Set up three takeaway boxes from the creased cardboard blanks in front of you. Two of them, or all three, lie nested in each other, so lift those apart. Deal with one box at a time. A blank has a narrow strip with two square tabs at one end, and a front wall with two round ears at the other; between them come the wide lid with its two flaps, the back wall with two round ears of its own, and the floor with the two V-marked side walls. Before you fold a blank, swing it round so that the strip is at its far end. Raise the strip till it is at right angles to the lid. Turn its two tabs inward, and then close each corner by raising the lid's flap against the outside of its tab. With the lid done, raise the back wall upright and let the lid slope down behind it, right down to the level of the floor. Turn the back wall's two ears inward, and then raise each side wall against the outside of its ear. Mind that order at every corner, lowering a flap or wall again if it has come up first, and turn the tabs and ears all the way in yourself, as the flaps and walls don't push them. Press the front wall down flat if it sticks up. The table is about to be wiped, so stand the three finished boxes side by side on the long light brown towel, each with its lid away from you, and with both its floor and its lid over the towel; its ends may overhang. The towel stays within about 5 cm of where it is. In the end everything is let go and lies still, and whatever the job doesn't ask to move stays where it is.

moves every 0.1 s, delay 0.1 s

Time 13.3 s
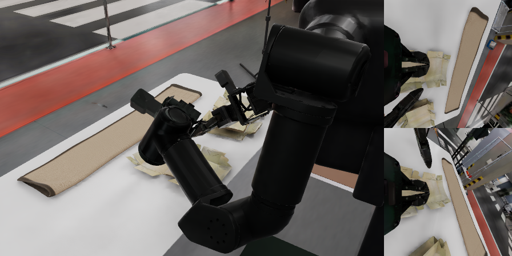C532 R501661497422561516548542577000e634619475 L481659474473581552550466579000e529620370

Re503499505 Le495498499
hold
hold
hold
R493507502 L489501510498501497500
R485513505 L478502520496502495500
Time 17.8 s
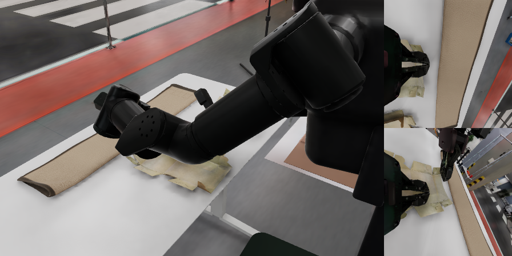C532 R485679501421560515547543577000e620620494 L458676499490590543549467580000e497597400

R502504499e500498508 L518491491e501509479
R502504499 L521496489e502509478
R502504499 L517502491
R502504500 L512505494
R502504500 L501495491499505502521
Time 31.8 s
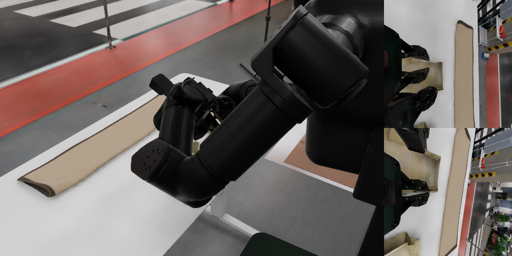C532 R487674512438566542548490587002e608619503 L483662478458586528553498585021e502606377

L522501486509498494489
L528498486514498491491e510500458
L522501485509499494494e506498467
L519512490506499495495
L525521497509500494500
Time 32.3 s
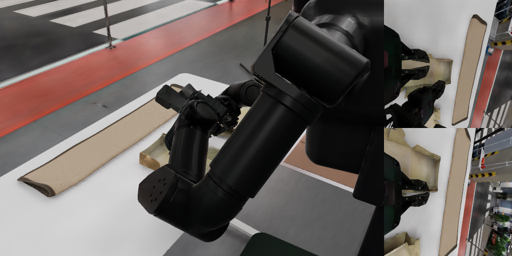C532 R487674511438566542548490587002e608619503 L493662474466584543550478583009e507607361

L524525492508500494500
L522524492506500494494
L518521494506499495495
L516520495505499496500
L513518494503500497500
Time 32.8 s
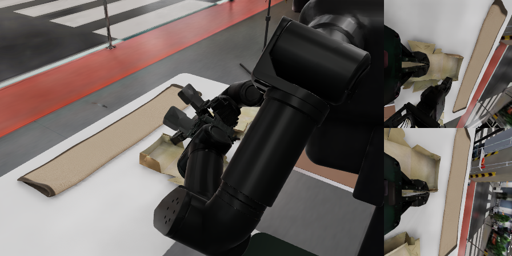C532 R487674511438566542548490587002e608619503 L502671473473580554548463580000e513608353

L510514496502500498500
L507512496502500498500
L505508497
L501508496
L500508498
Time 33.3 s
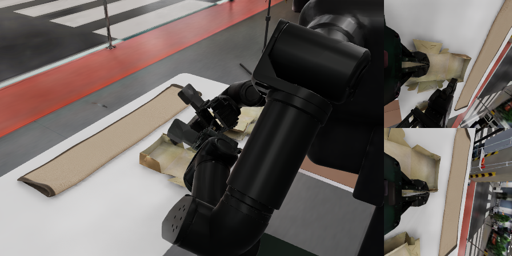C532 R487674511438566542548490587002e608619503 L506676472476578557547458578000e516609350

L501509498
L502509499
L502508499
L502506498
L502505497
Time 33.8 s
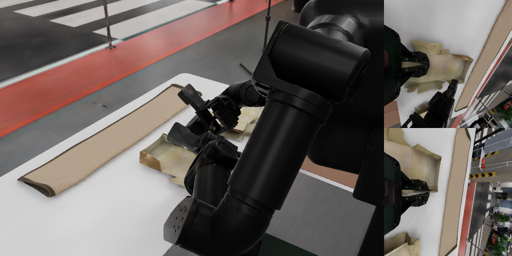C532 R487674512438566542548490587002e608619503 L506678472476578558547458577000e517609350

L502505497
L502505497
L502504497
L502504497
L502504497
L502504497
L502505497
L502505497
L502504497
L502504497
L502504497
R500498500496500493499 L502504497
R499496500493500487499 L502503497
R497493499491500486499 L501503497
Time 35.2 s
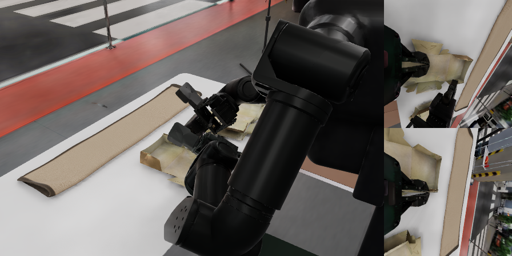C532 R488674512445574539548489587002e603618503 L506678473476578558547457577000e517610351

R498494499491500486499 L501503497
R500494498491500487499 L501503497
R501494498491500487499e465489506 L501503497
R503495497490500486499e466486510 L501503497
R505495497491500486499 L501503497
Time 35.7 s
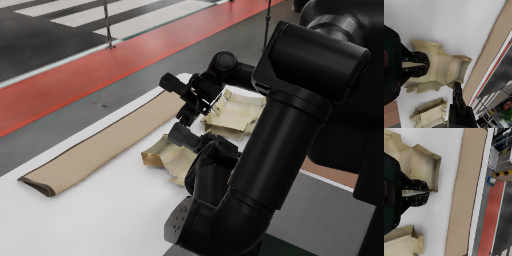C532 R490672510467591525545492589002e588614505 L506678473476578558547458577000e517610351

R509495495492500486499 L501503497
R512496493492501487499 L501503497
R515497491494501491499 L501503497
R523500495499499492499 L503504497
R515500498501498496499 L502504496
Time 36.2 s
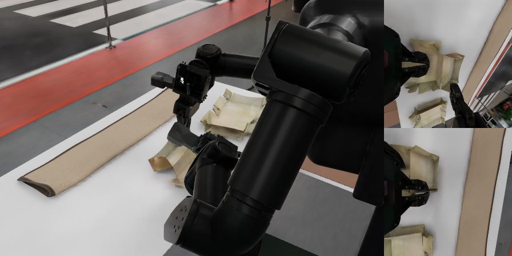C532 R498671505486598513545495589002e581606516 L506678473475578558547457577000e517610351

R504499500 L502504496
R500499499500499500521 L501504496
R500499499500500500521 L501504496
R499499500500500500518 L501503497
R499499501500500500507 L501503497
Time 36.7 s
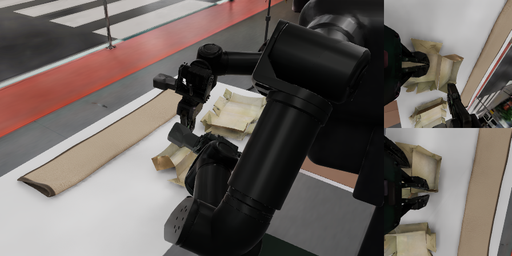C532 R499671504487598513544494590018e581603520 L506678473476578558547457577000e517610350

L501502498
L501502498
L501502498
L501502498
R502489499 L501502498
R504478497 L501502498
R504474500502499503506 L500502498
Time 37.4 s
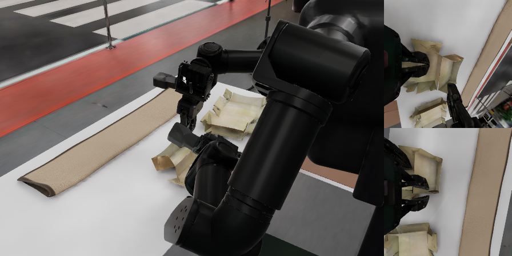C532 R500667503487599511544495589021e583600524 L506678473476578558547457577000e517610350

R505477500502498504506 L501502498
R511490497499496509511e525489521 L501502498
R513500498498494514508 L501502498
R519506499498494513511 L501502498
R517505495497495510508 L500502498
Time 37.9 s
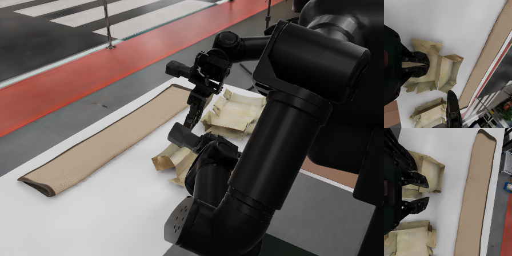C532 R504662502469595509538504593034e593594534 L506678473476578558547457577000e517610350

R513503497498496508506 L500502498
R508502498499498505500 L501502498
R507502499499499504507 L501502498
R506501498498498506506e518493506 L501502498
R508502499498497506505e521492507 L500502498
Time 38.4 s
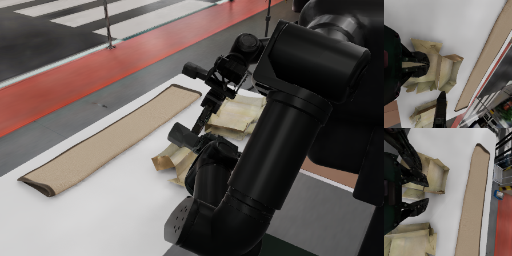C532 R507663501457590504533511594043e606593537 L506678473476578558547457577000e517610350

R509503498499497506500 L500502498
R508502497499498505500 L501502498
R506501498 L501502498
R502500500 L501502498
L501502498
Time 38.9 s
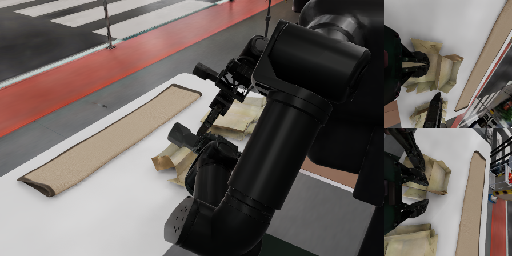C532 R510664501452588502529514595045e614591539 L506678473476578558547457577000e517610350

L501502498
L500502498
L501502498
L501502498
L501502498
L501502498
L501502498
L501502498
L501502498
L500502498
R506505495500497507500 L501502498
R512510490500493513500 L501502498
R518524489499495507500 L500502498
R512532492 L501502498
R505524495 L501502498
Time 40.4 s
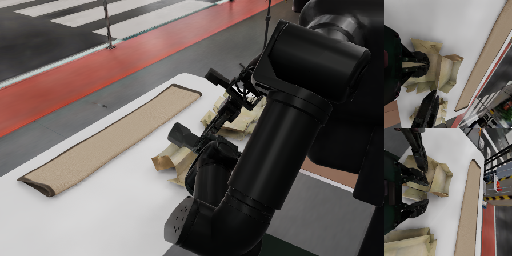C532 R512668498440580498521517596045e621590538 L506678473476578558547457577000e517610350

R502513495 L501502498
R501508492 L501502498
R501509489 L500502498
R502509485500502500488 L500502498
R501507484500506500488 L501502498
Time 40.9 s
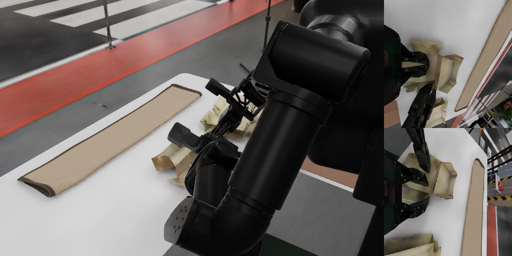C532 R512674495440580499522517596043e621594535 L506678473476578558547457577000e517610350

R501505484499507499488 L501502498
R500503486499506499493 L501502498
R504495496494507502513 L501502498
R508489503488507504515 L501502498
R509491513488508504532 L501502498
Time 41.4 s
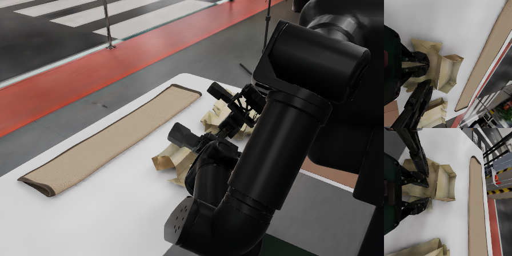C532 R513673491438579500533527590042e623597532 L506678472476578558547458577000e517610350

R505495516490508504525 L501502498
R505498513491508503536 L500502498
R504499514491509503526e517494498 L501502498
R502513508495507502520e510507491 L501502498
R500529504499506500510 L501502498
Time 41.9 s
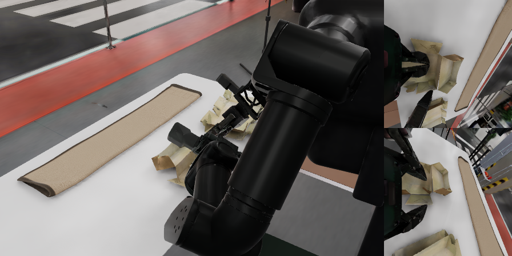C532 R514672498432574498543542580086e631593533 L506678472476578558547458577000e517610350

R501524497499503499496 L501502498
R502511494 L501502498
R501501494500500500482 L501502498
R501499490500500500486 L501502498
R501494491500500499481 L501502498
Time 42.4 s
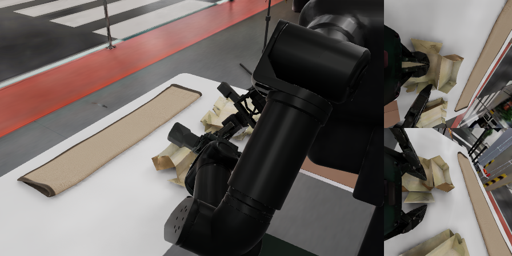C532 R514677496432574499545542579077e631597530 L506678472476578558547458577000e517610350

R501490493501500498487 L501502498
R500487493504500498480 L501502498
R498487493506500497485 L501502498
R497491489506499496477 L501502498
R495494488507499496483 L501502498
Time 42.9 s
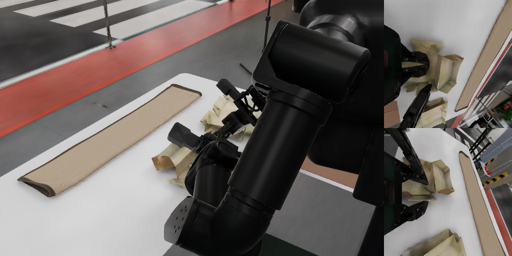C532 R514672493437577505548533581048e629599528 L506678472476578558547458577000e517610350

R496501494508500499486 L501502498
R497506498508501502493 L501502498
R502511501507502502500 L501502498
R503511499505501501500 L501502498
R504509500505501498492 L501502498
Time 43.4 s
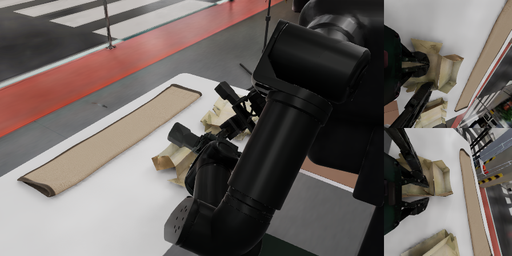C532 R513674492435574517548523584035e626603525 L506678472476578558547458577000e517610350

R503507502506501496492 L501502498
R503504502504500497468 L501502498
R504503505502499499471 L501502498
R504502505502500499481 L501502498
R502502500 L501502498
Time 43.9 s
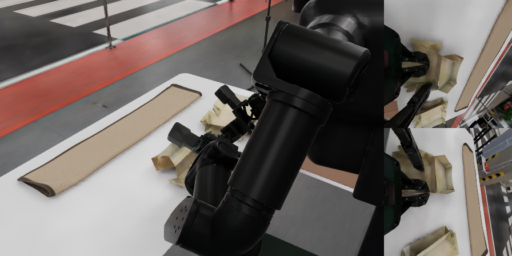C532 R514675494438575521550516585003e626604524 L506678472476578557547458578000e517609350

L501502498
L501502498
L501502498
L501502498
L501502498
L501502498
L501502498
L501502498
L501502498
L501502498
L501502498
L501502498
L504484498500503500514
L507466497500506500514
L499460496498509503528
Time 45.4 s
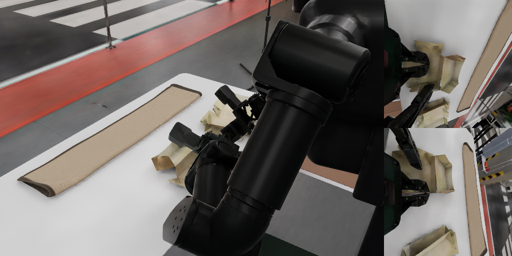C532 R514675494438575522550516585002e626605524 L508676470478580556549459577005e515608349

L489463493495510507521
L481473492494510510526
L477478494496511511518
L469489498497510513517
L463497501499509514510
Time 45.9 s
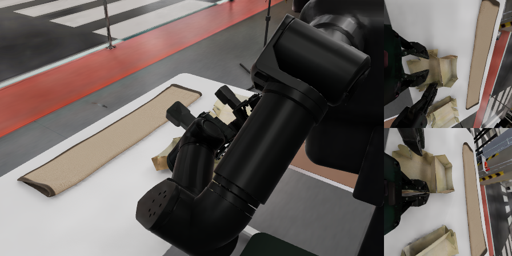C532 R514675494438575522550516585002e626605524 L502666464477583551566475571039e507601347

L475511504500506509506
L487520504501502504500
L500515506
L504506506
L507501510501500500496
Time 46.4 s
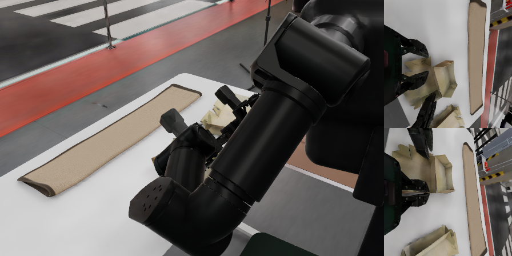C532 R514675494438575522550516585002e626605524 L494673464472581551573484566047e505601349

L509502511
L512501513502498500486e512514508
L513500512502495500488e515517509
L512498512502493500488
L508497512502493500494
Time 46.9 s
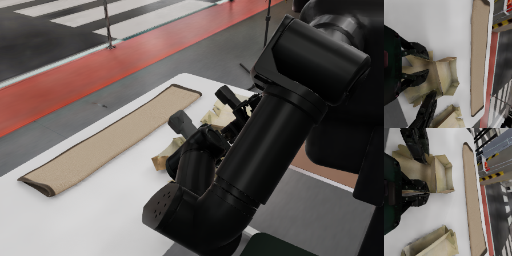C532 R514675494438575522550516585002e626605524 L499676466469582549570485570035e509605351

L503490505507493495514
L499483497511493492516
L490484491511491493532
L489488494511491494524
L489491495510492494536
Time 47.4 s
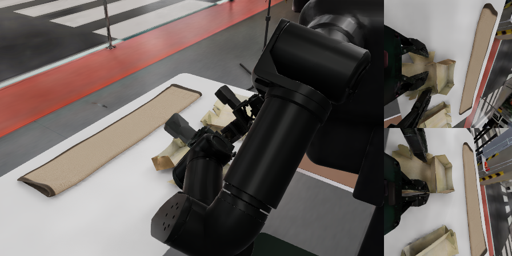C532 R514675494438575522550516585002e626605524 L498672465470578555557469576055e513605346

L489492495510492494526
L491506500506493497520
L496521504502494499510
L502515507502497499500
L504504507502499500496
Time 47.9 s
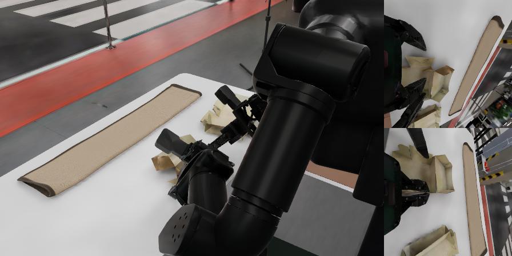C532 R514675494438575522550516585002e626605524 L495677463468575558546459579088e517605342

L503494508502499501481
L507491510502500500482
L506486509501500501477
L504483508500500501485
L504480510499501502480
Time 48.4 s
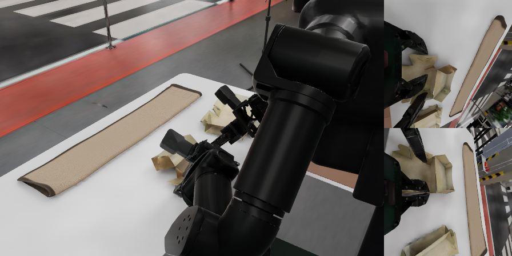C532 R514675494438575522550516585002e626605524 L497677463467576556545461580066e518606343

L504479512497501504485
L505482514496500505477
L506486516495501505483
L502495512498500507486
L497499509501499509493e512510508
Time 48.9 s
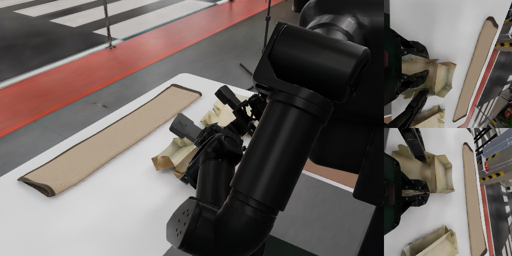C532 R514675494438575522550516585002e626605524 L499672467460578548548473583037e518610349

L499505502500498507500
L500503503500499505500
L498501503498499505491
L497500502496500504492
L498497502498500502468
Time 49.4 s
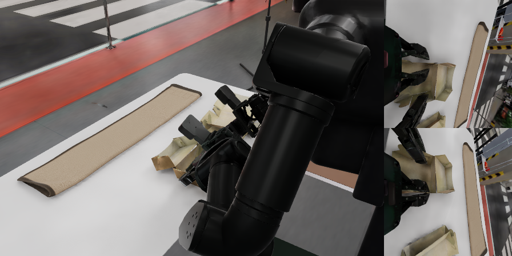C532 R514675494438575522550516585002e626605524 L499676465452576543549482585030e522613352

L495495500500500502471
L496495501501500501481
L497495503
L497495503
L497495503
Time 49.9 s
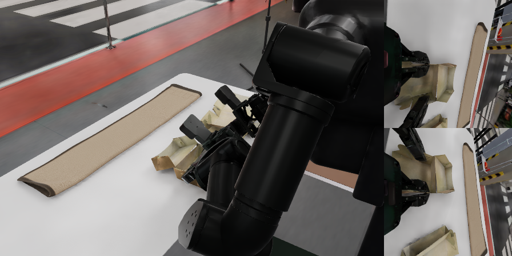C532 R514675494438575522550516585002e626605524 L499676464451577542550485585002e521613352

L497495503
L497495503
L497496503
L497496503
L497496503
L498496502
L498497502
L498498502
L498498502
L498498501
L499499501
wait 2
R500500499
hold
R500500499500500500527
R500500499500499500527
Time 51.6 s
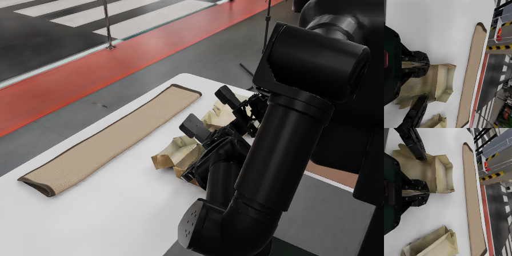C532 R514676494438575522550516585004e626605523 L498675465451576543550484585002e521613352

R499499499500500500522 L502501499
R495495502500501502509 L507505497
R495496502 L506505498
R497497502 L504504498
R499498501 L502503498
